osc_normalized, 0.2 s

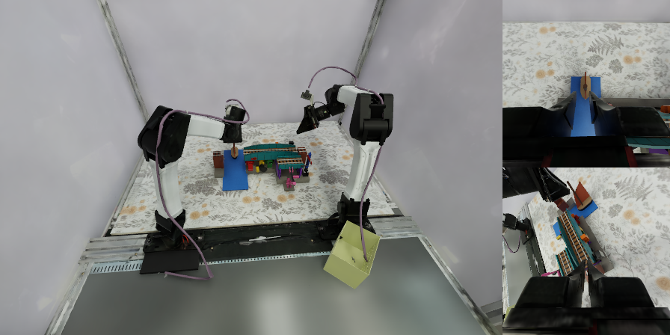R 400 -204 182, 20 85 -49, 81 -42 -40, 4. L 435 92 132, 86 2 -51, 1 -100 -1, 29. Camera -381 67 707, 73 -6 -69, -8 -100 0

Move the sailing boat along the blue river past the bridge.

[0.000, 0.000, 0.000, 0.000, 0.000, 0.000, 0.91, 0.025, 0.001, -0.011, 0.000, 0.000, 0.000, 0.31]
